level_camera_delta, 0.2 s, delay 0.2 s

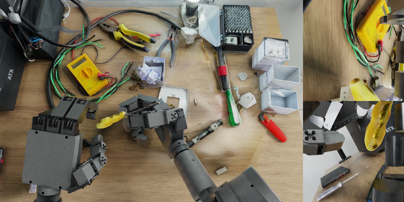R -79 500 129, -97 -24 -4, 23 -87 -45, 13, tips -60 -77 127, -63 -102 127, -34 -103 110, -5 -90 64. L -148 491 110, 35 85 39, -30 -29 91, 36, tips -58 86 125, -61 127 121, -39 153 127, -11 105 32. Camera 619, -2 94 33, 100 2 0

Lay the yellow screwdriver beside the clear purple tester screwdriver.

R493486492499500501498t500501501i500501499m500500500r500500500 L500500500500500500501t500501499i500499500m500499500r500500500
